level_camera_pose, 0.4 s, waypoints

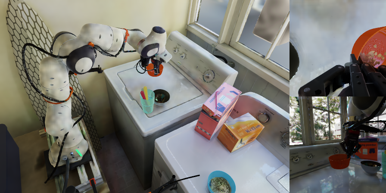R 74 770 1011, 0 98 20, -7 -20 98, 3. Camera 899, 0 70 72, 100 0 0
R519692503500598520493480598003

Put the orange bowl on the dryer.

R522684474502598520513480597000
